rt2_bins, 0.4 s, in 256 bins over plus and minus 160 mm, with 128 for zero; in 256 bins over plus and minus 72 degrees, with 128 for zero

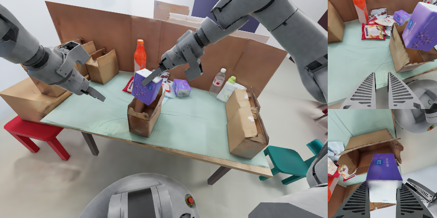R 526 -75 302, 31 56 -77, -76 63 15, 75. L 506 137 236, 41 -33 -85, -62 -78 0, 34. Base. Head -15 45. Camera 45 11 603, 69 -24 -69, -22 -97 12

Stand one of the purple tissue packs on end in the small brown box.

0 121 121 127 117 118 149 177 128 128 128 128 128 128 182 128 128 128 128 128
